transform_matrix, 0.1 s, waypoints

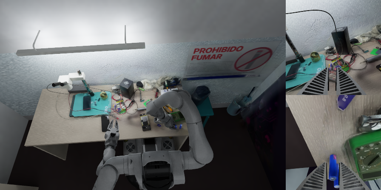R 347 -219 46, -7 -52 -85, 99 -13 0, 29. L 370 271 184, 93 -2 -37, -13 -95 -28, 17. Camera -146 49 1367, 53 -1 -85, -6 -100 -2
right matrix: 0.116 0.991 -0.067 0.347 0.841 -0.133 -0.525 -0.219 -0.529 0.005 -0.848 0.046; gripper: 0.029
left matrix: 0.351 -0.127 0.928 0.370 -0.303 -0.953 -0.015 0.271 0.886 -0.275 -0.373 0.184; gripper: 0.017

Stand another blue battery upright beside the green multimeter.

right matrix: 0.121 0.991 -0.063 0.348 0.841 -0.136 -0.524 -0.214 -0.527 0.010 -0.850 0.059; gripper: 0.030
left matrix: 0.349 -0.129 0.928 0.370 -0.306 -0.952 -0.017 0.270 0.886 -0.278 -0.371 0.184
